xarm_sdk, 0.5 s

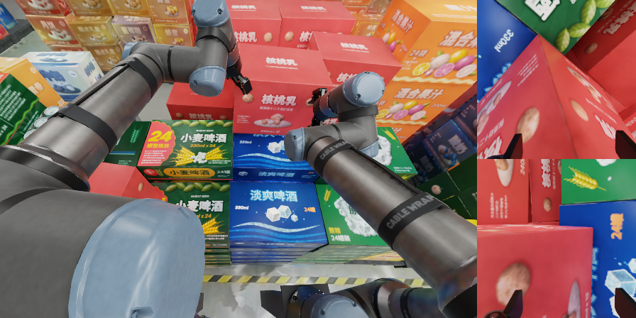R 620 -318 1176, 60 -3 -80, -80 5 -60, 87. L 699 -38 1252, 44 -21 -87, 73 65 21, 87. Camera 90 -10 1671, 56 -4 -83, -4 -100 2
right.set_servo_cartesian([619.6, -317.6, 1175.6, -143.4, 0.2, -93.3])
right.set_gripper_position(849)
left.set_servo_cartesian([698.7, -37.8, 1252.0, 166.3, 26.4, 125.4])
left.set_gripper_position(848)

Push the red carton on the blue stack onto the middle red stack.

right.set_servo_cartesian([619.7, -317.5, 1175.8, -143.4, 0.2, -93.2])
left.set_servo_cartesian([668.6, -7.4, 1232.2, 161.3, 24.3, 121.8])
left.set_gripper_position(850)
